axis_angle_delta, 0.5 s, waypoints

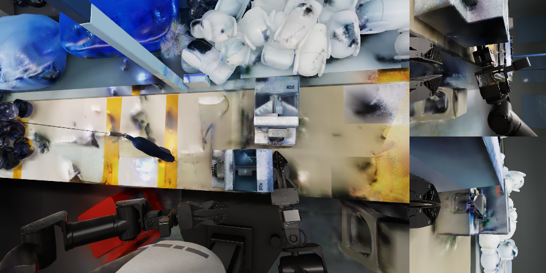R 306 -232 27, 96 15 -23, 14 -99 -6, 0. L 107 -61 28, 13 -97 -22, -99 -12 -6, 18. Camera 309 -210 849, 7 27 -96, 2 -96 -27

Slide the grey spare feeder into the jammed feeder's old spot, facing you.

right position: 0.1 6.2 0.1; rotation: 0.46 -0.09 0.88 2.7
left position: 0.0 0.0 0.0; rotation: -0.78 0.24 -0.57 0.1; gripper: 1.8
